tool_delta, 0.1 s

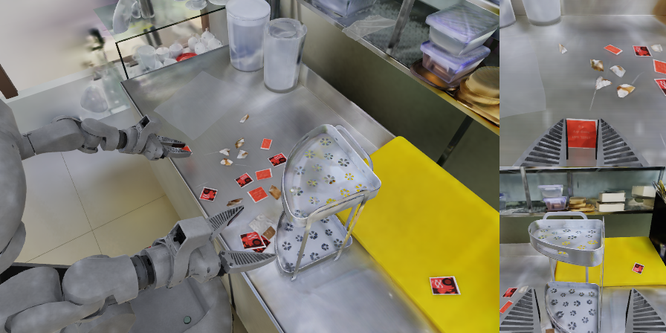R 12 665 359, 78 38 50, 53 3 -85, 119. L -232 927 830, 64 65 42, 55 0 -84, 40. Camera 983, 0 78 63, 100 0 0

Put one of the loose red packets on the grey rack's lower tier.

L507526501494500505497
